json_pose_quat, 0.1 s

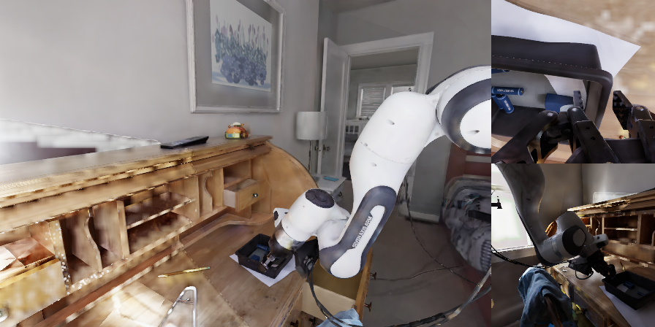R 663 179 45, 56 1 -83, -26 95 -17, 36. Camera 165 670 537, 75 -63 -21, -64 -77 -1
{"arm": {"position": [0.663, 0.179, 0.045], "rotation": [0.289, -0.153, 0.944, -0.042], "gripper": 0.036}}

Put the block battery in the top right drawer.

{"arm": {"position": [0.650, 0.178, 0.065], "rotation": [0.286, -0.163, 0.943, -0.045]}}
